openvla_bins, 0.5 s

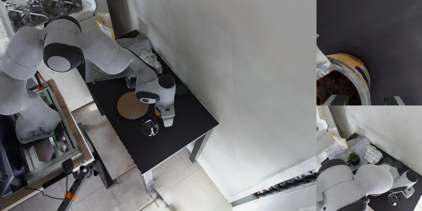R 29 41 1175, -2 50 86, 20 85 -49, 33. Camera 1097, 0 -50 -87

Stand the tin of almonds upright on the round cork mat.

128 128 128 128 128 128 106
